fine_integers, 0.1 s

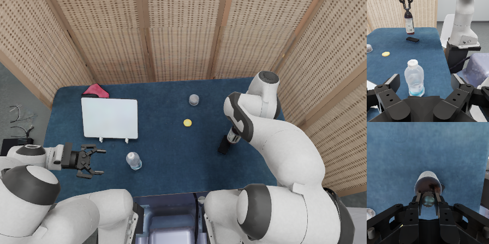R 382 -334 250, -1 1 -100, -100 -5 1, 21. L 208 292 214, 5 -91 -42, -100 -5 0, 85. Camera -82 -31 1149, 46 -3 -89, -2 -100 2
38174,-33377,25044,-22785,21622,164,2099,20791,29235,21431,15649,-14860,10060,8500

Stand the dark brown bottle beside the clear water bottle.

37130,-30151,25159,-22760,21677,112,2,19010,30720,24131,15660,-14853,9975,8500
